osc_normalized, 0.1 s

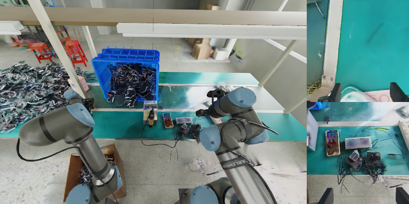R 371 -359 407, 45 0 -89, 2 -100 1, 88. L 634 507 103, 26 -9 -96, -96 -14 -25, 72. Camera -78 -48 967, 70 0 -71, 1 -100 1

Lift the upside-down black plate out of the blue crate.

[0.000, 0.000, 0.000, 0.000, 0.000, 0.000, -1.00, 0.237, -0.089, -0.016, 0.003, -0.065, -0.140, -0.64]
